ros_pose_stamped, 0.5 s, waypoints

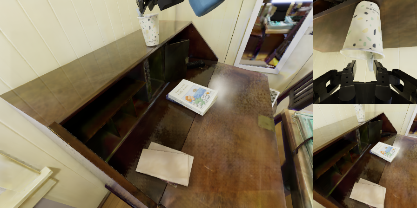R 772 -81 384, 73 -41 -56, 40 91 -14, 34. Camera 423 419 444, 42 -59 -69, -85 -52 -7
pose: {position: {x: 0.7719, y: -0.0806, z: 0.3844}, orientation: {x: 0.150, y: 0.869, z: -0.157, w: 0.444}}
gripper: {position: 0.0339}

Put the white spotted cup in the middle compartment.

pose: {position: {x: 0.7393, y: -0.1157, z: 0.3945}, orientation: {x: 0.196, y: 0.873, z: -0.074, w: 0.440}}
